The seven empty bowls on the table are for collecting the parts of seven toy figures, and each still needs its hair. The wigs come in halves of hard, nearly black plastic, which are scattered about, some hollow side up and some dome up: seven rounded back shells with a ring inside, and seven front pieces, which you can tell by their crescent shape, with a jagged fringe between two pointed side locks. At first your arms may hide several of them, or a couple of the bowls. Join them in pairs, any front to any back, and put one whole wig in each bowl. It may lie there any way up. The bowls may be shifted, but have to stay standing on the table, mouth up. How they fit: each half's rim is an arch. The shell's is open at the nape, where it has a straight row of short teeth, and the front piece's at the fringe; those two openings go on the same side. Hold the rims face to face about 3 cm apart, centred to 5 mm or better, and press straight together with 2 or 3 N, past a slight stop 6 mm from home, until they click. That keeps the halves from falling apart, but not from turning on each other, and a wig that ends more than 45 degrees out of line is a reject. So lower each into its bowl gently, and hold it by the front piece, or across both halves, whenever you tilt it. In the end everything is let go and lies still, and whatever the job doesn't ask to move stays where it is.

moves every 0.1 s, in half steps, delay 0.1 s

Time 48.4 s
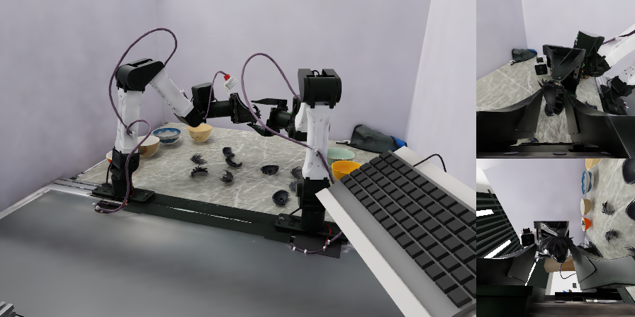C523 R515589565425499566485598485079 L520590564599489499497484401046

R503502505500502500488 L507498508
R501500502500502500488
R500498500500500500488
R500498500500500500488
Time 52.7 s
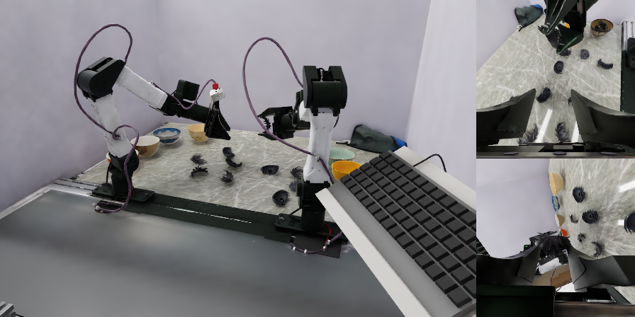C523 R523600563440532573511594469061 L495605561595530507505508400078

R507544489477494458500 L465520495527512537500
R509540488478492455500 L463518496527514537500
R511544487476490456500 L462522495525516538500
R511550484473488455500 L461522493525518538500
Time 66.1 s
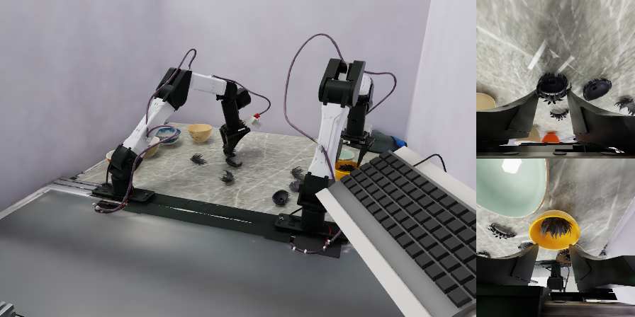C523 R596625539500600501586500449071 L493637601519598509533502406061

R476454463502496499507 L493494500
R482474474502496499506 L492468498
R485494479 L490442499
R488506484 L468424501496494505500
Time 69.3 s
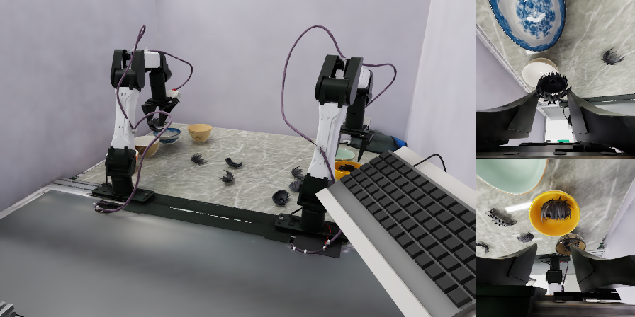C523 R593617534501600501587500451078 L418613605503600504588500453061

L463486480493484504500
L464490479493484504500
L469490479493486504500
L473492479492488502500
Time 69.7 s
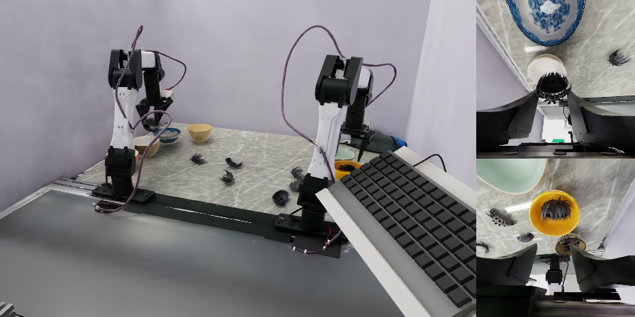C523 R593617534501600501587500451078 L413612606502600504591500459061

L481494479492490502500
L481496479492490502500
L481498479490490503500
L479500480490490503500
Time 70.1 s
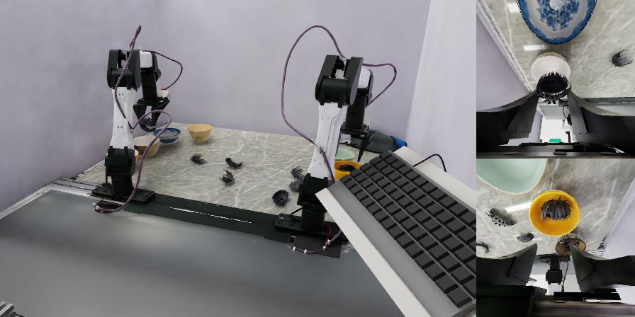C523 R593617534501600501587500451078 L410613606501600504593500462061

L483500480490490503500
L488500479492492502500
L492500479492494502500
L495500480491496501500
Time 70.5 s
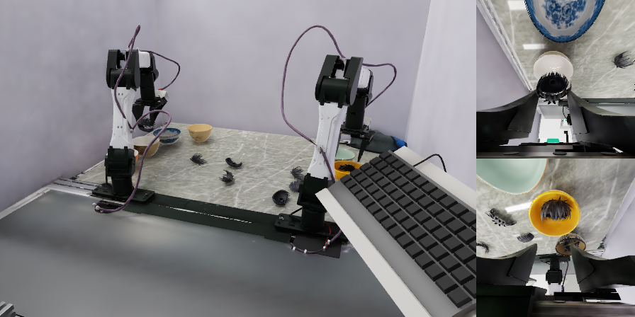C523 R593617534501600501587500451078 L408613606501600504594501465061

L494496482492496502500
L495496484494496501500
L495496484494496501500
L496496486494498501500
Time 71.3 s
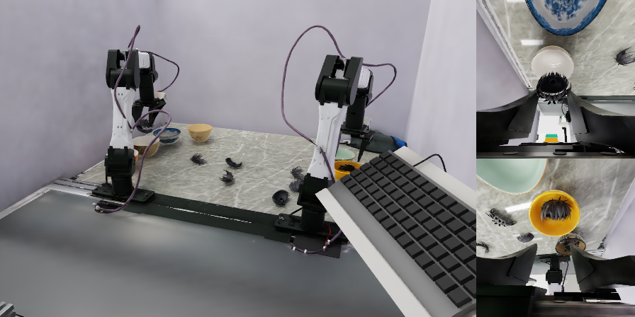C523 R593617534501600501587500451078 L407613603500600500594500467061

L502498503
L500498504
L500498504
L500498504
L500498504
L500498504
L500498504
L500498504
R493500500500506500494 L500508504
R487500498500510500494 L499520503
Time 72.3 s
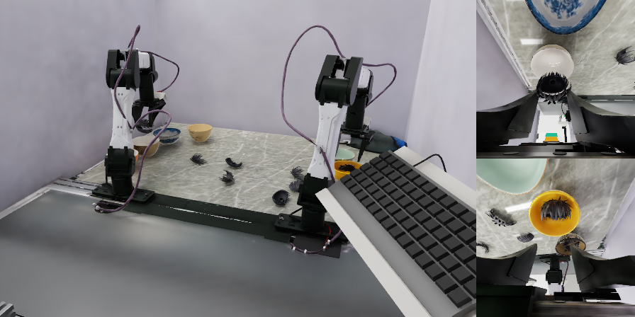C523 R593617534501600501587500451077 L407613603500600499594500467061

R469502495501524502492 L498548501
R455502494501536502500 L498576497
R441500495503548501500 L497590495
R438498497504556500500 L497588502
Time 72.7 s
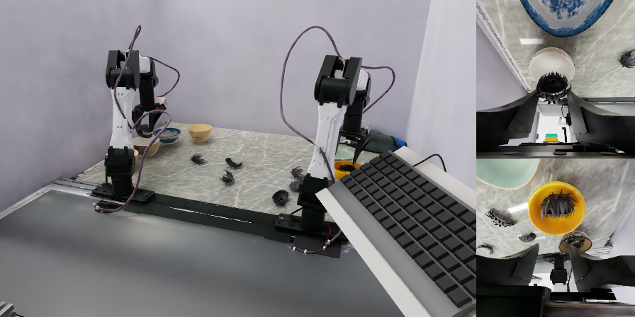C523 R589619532499600499583500444069 L407620602500600498594500467061

R436504498506560499500 L496570509507500500500
R436510498506564499500 L494558510507500500500
R437514500504564500500 L496542509507500500500
R439516504504566500500 L496532505
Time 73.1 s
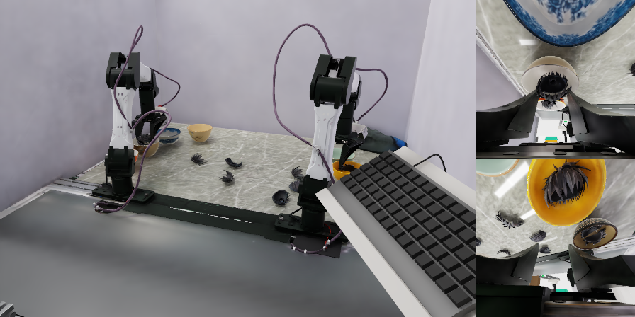C523 R580621530499600499567500425069 L407629602500600499594500467061

R442516504504566500500 L496524500500500500514
R442518504504566500500 L496518498500500500510
R442516504506566499500 L497510495497500499508
R442516504506566499500 L497504495
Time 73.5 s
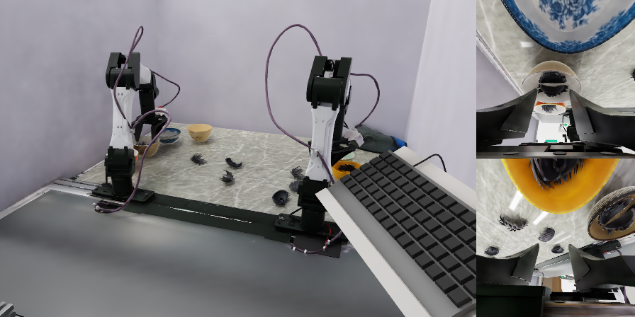C523 R570624528499600498544499410069 L407630603500600502594501467072

R446518504504568500500 L498480492
R450518506504568500500 L498454492
R455520506503568501500 L516438488497506499500
R456522505503568501500 L535428484500510500500
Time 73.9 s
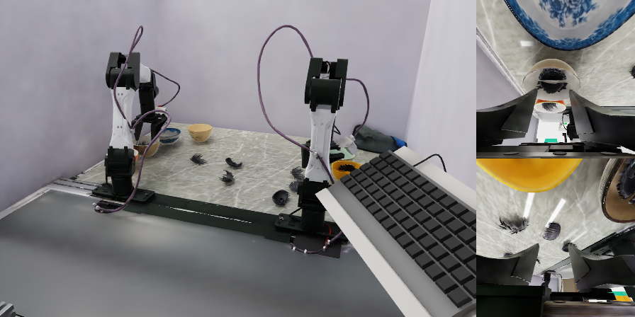C523 R562628527499600499518499402069 L407628603500600501594501467071

R464518505503560501500 L563448469497518499507
R471514506504552500500 L585466463497522499507
R476510507504546500500 L597484463497524499506
R484506508504536500500 L596500461497524499500
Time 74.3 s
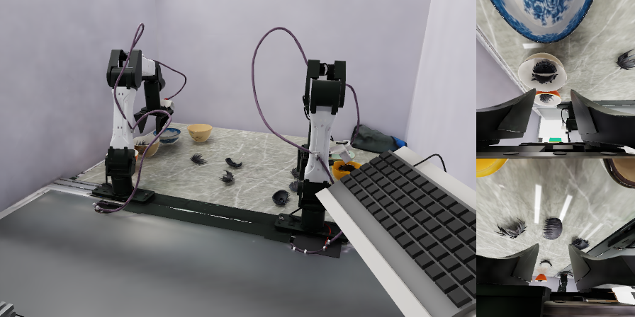C523 R556631526499600499494499400069 L415621601500600502591501459077

R488504507503528501500 L589514458496522500500
R492502507502520499500 L587522455494520501500
R495502503500514500500 L564520467496514500500
R496500500500510500500 L565520473497514499500
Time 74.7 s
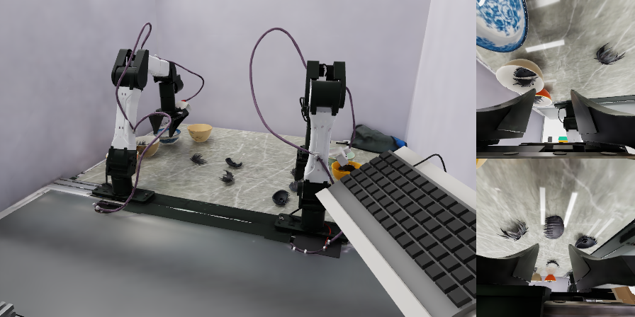C523 R555632527499600501482501402069 L429621596500600501585501447078

R497500499500508500500 L568522473500516500500
L581526468500520500500
L569526471498516501500
L570528470497518499500
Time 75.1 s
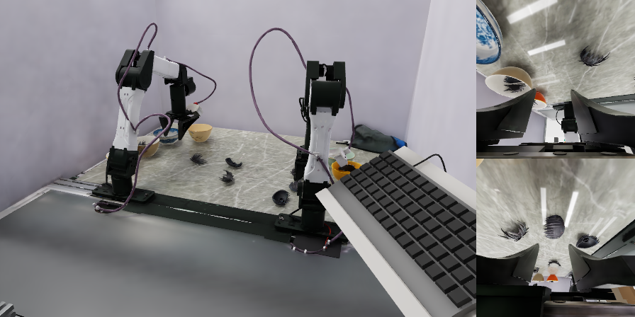C523 R554632527499600501479501402069 L440622593500600502580501439078

L567532472497516499500
L570538472496518500500
L557540475494514501500
L553544475493514504500
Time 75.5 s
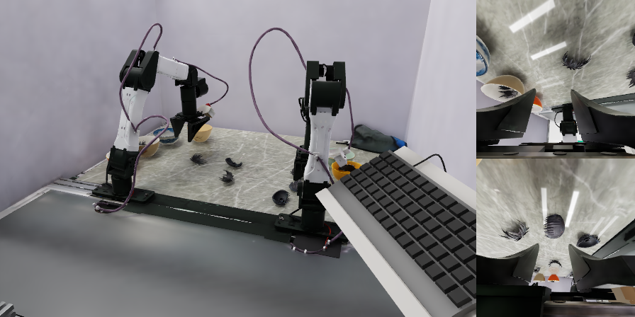C523 R554632527499600501478501402069 L449623590501600504574502433078

L543546482493512504500
L537544485495510503500
L534540487497510502500
L532536488497510502500
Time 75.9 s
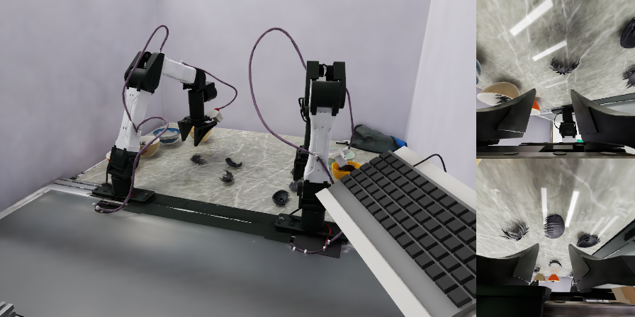C523 R554632527499600501478501403069 L456626587501600503569501427078

L528536488495508503500
L519536489495506503500
L518534491495506503500
L518532491495506503500
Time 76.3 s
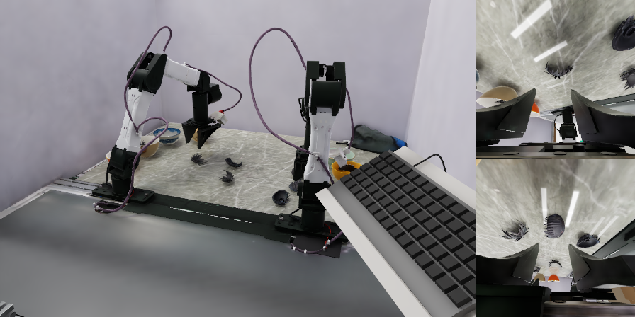C523 R554632527499600501478501403069 L459627586501600503566501425078

L522532489495508503500
L520532490495506503500
L516528492497506502500
L511524496
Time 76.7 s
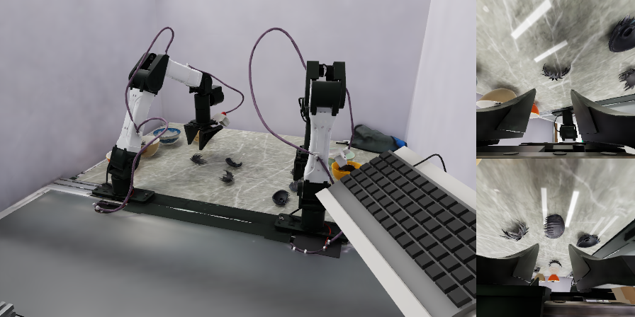C523 R554632527499600501478501403069 L461629585501600502564501423078

L508524498
L507522496
L507522496
L506522494
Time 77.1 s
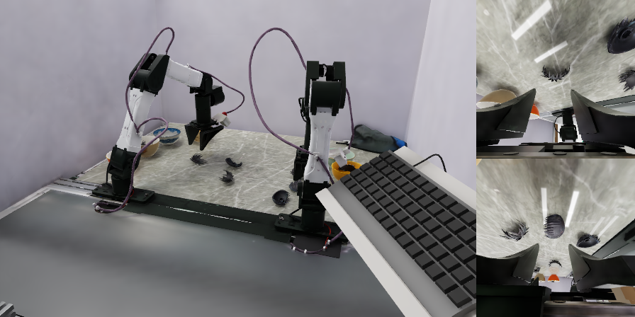C523 R554632527499600501478501403069 L462629586501600502564501423078

L504518495
L501510497
L498504497
L496502498
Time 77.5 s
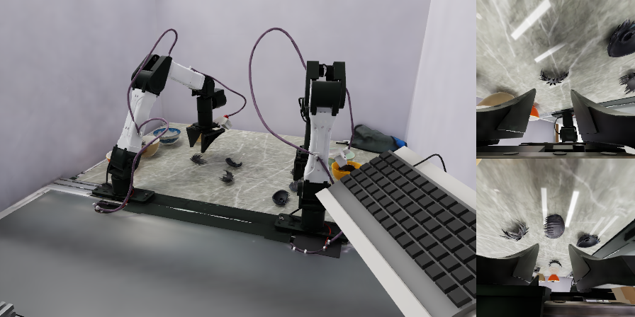C523 R554632527499600501478501403069 L463631585500600502563501422078

L495502496
L495502496
L496500498
L499500498
hold
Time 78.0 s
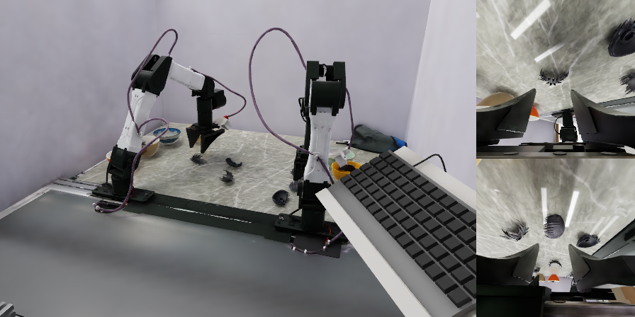C523 R554632527499600501478501403069 L463632585500600501563501422078

hold
R500512500 L497510499
R500522500499502498500 L497520499
R498544501499504498500 L497544499
R500560507500506500500 L500560500500504500500
R502564511502508499500 L502562503
R504560514502508499500 L504556507
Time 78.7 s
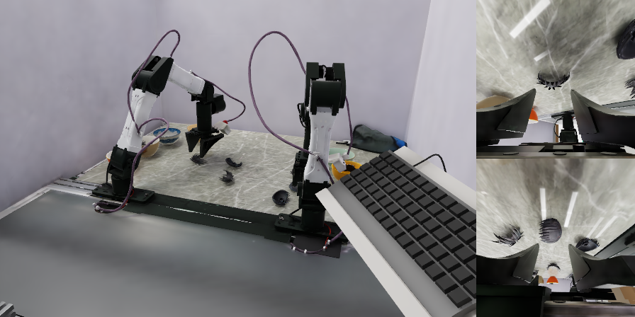C523 R553636525499600500478500402069 L462636584499600500563501422078

R506540518503506498500 L506536510
R505524520503504498500 L509520511504502495500
R505516516 L508510509
R503512510 L506506506
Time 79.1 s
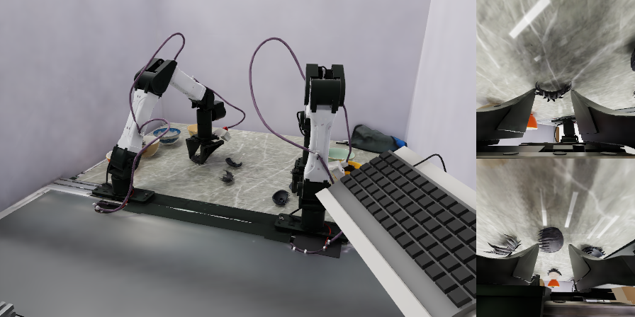C523 R553642526499600501477500403069 L462643584499600500563500422078

R504510507500504500494 L502506503502502499494
R503510505499504498494 L501506502500502500494
R504510502497504499488 L500504500500502500488
R503510501497504499488 L500502500500502500488
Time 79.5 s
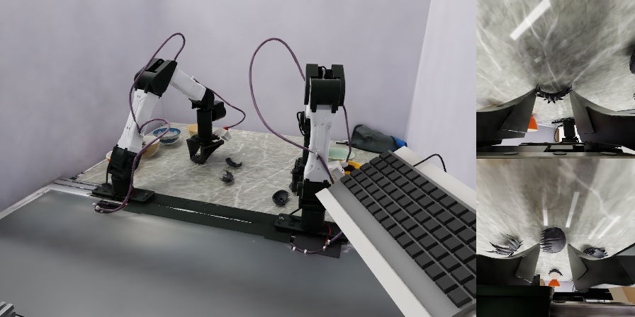C523 R554643527499600502476501403063 L462643585500600501562501422072

R503506501497502499488 L500502500500502500488
R503502501500502500488 L500500500500500500488
R501500502500500500488 L500500500500500500488
R501500502500500500488 L500500500500500500488
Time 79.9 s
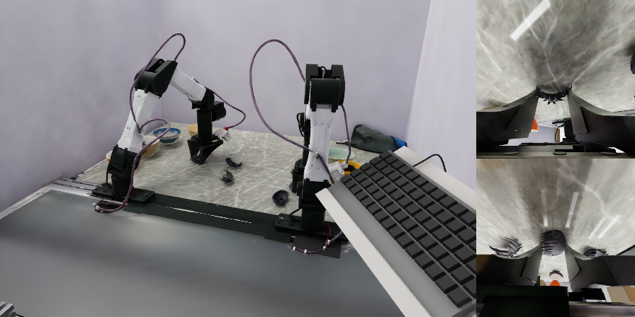C523 R554644526499600500475500403051 L462644585500600501562501421061

R501500502500500500494 L500500500500500500494
R501500502500500500494 L500500500500500500494
R501500502500500500494 L500500500500500500494
R500500500500500500504 L500500500500500500504
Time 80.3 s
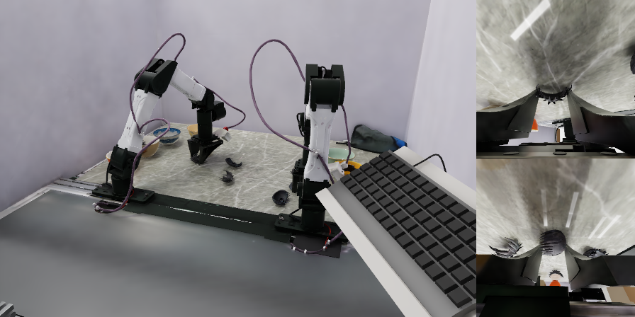C523 R554644526499600500475500403050 L462644585500600501562501421061

R501490502 L500490500
R500482500 L500480500
R498456501503500501500 L500454500
R498430504 L501428497501500497500
R491418512512494504500 L507414496505504485500
R482416517521488508500 L515406498511506472500
R471432517527480514500 L525406495517508458500
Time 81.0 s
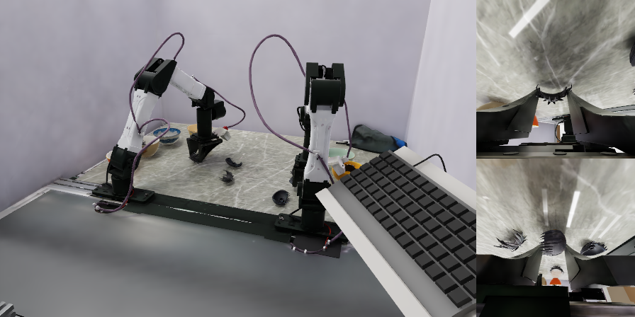C523 R554638528499600503475503403050 L462640584500600499561500421061

R459446517530474519500 L526416489516510449500
R452452524535468523500 L528434488517512446500
R449456528539466523500 L531444493517514443500
R447458529541462522500 L536446497521516441500
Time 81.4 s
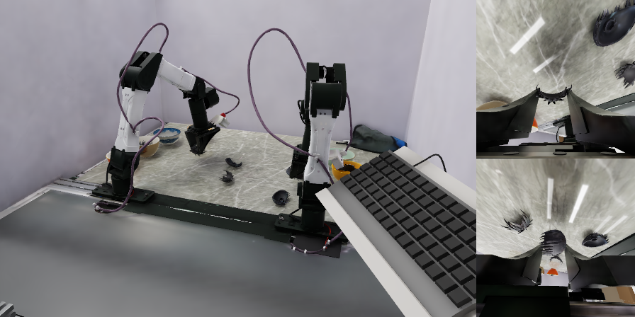C523 R551632530494599512481511402050 L463632581516599504558494418061

R446458530543462521500 L541440499524518439500
R445456533547460521500 L545436501528520437500
R445454533549458520500 L548434502529522439500
R446452535551458519500 L549434501530524438500
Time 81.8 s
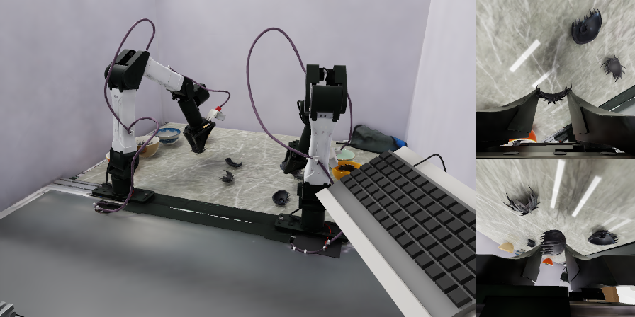C523 R545628533482594527494527404050 L465628577540591509549487414061

R445450537552456518500 L549434501531526439500
R445448537554456517500 L549432501534526440500
R445448537554456517500 L549428501534528440500
R445444537556454516500 L548426502537530441500
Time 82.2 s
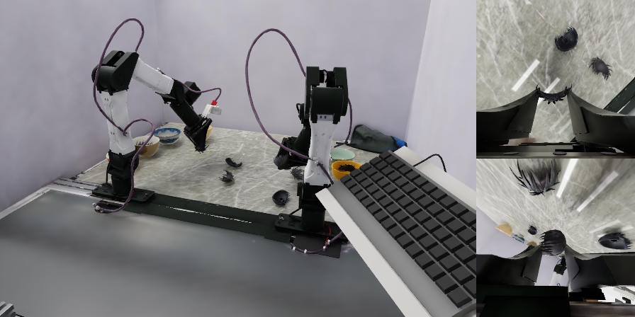C523 R539625537470587540505543410050 L469625574560579512537486408061

R445442537558454515500 L547424500537530441500
R444440536559454514500 L545424497540532441500
R443442534558454512500 L544422495542532442500
R445440533560454511500 L544420495543534444500
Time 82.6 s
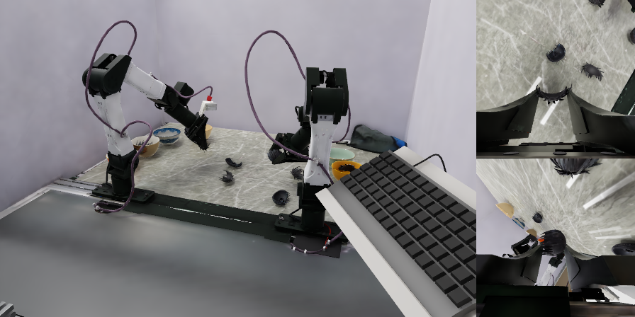C523 R534621542458576550516560421050 L472621572576564512523490403061

R445440533560452511500 L543418493545534443500
R446442530562452510500 L543418491546536445500
R445446528560452511500 L541422487547536446500
R445446526562452510500 L542424484550536447500
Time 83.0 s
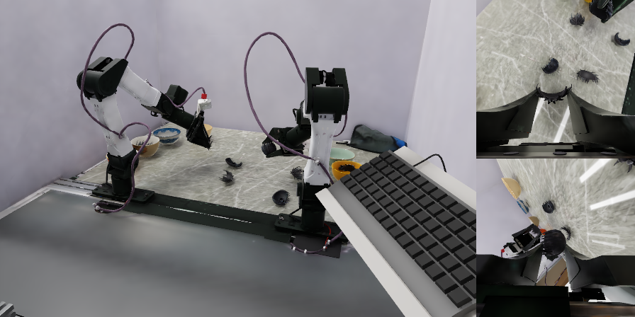C523 R528616546447563556524575439050 L476618569589546509510501400061

R446444527563452509500 L541426483553536448500
R447442525564452506500 L540428481554538449500
R446440523566452505500 L540430481556540450500
R446438523566452505500 L540438485556540453500
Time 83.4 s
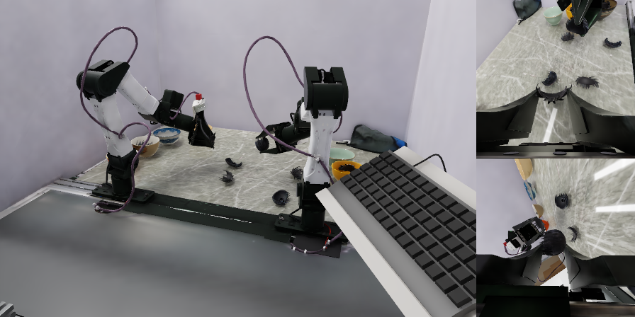C523 R522613550435550558530586459050 L481614567596527503498517402061

R447434525569452506500 L536450486555538456500
R450432525570452505500 L534450487556538457500
R451428527575452504500 L533448485559538458500
R454432528579452504500 L529448483560538460500
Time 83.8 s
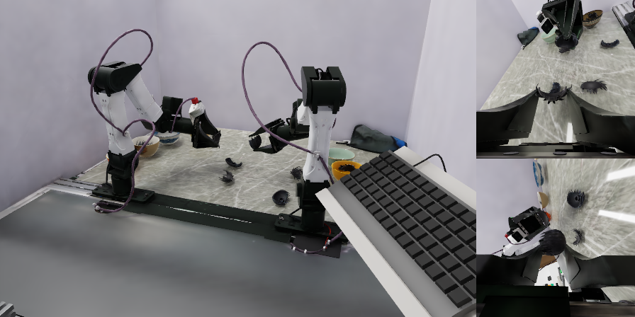C523 R517611552426539555533592478050 L484613566599513494490533406061

R454440525579452504500 L525452480559538462500
R455452522578452502500 L519456482550530470500
R456458519578452502500 L516456484541524475500
R459458517578454502500 L512456488531516482500
